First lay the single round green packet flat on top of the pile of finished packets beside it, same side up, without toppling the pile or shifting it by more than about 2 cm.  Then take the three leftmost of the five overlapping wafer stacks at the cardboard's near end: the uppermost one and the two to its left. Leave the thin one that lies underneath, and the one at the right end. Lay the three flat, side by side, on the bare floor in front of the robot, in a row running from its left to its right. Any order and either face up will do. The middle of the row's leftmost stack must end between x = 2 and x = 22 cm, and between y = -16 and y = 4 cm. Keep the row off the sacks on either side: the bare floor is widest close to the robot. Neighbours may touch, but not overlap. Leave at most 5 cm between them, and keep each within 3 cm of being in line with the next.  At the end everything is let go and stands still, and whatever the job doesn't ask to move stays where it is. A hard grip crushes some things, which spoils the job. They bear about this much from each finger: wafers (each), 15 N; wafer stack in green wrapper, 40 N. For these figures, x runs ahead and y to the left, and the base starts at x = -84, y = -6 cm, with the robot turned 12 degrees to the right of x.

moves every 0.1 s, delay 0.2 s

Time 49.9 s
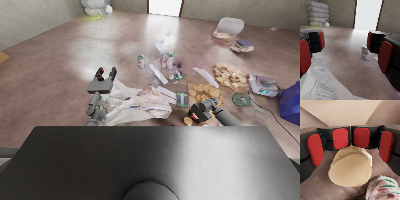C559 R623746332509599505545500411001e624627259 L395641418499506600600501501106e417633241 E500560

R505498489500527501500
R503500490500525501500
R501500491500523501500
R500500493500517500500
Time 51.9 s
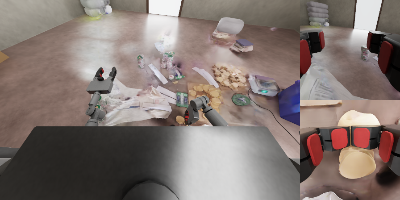C559 R603745328505600499485500401001e608630261 L395641418499506600600500501106e417632241 E500560

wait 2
R494499501500501500500 Le507498502
R488499502500503500500 Le507498502
R487499502500504500500
R486500502500504500500
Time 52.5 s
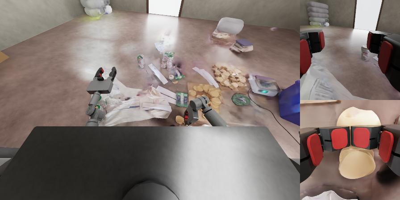C559 R601745328505600499483500401001e607630261 L395641418499506600600500501106e418632241 E500560

R492500502
R498499501
hold
hold
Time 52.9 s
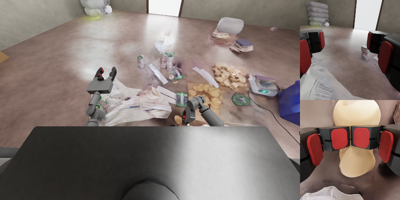C559 R596745328505600499479500402001e604630262 L395641418499506600600500501106e419632242 E500560

R502494500 Le506498502
R504489499 Le506498502
R498486501499501500500
R491485502500502501500
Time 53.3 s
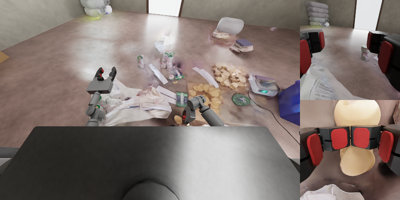C559 R596743329505600499479500402001e604630262 L395641418499506600600500501106e420632242 E500560

R476490506501505503500
R464497508501508503500
R456499511502510504500
R453499513502510505500
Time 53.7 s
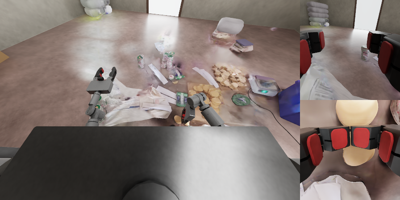C559 R590739330503600499473500404001e601629264 L395641418499506600600500501106e420631242 E500560

R455499513502510505500
R457499512502509504500
R470505508501506503500e495495508
R482511505500504502500e503496507
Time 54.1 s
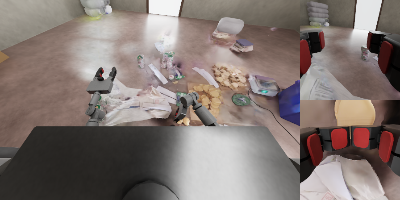C559 R571739335496600502459500409001e593628266 L395641418499506600600500501106e420631242 E500560

R492517502
R499520502
R501517499
R503513499
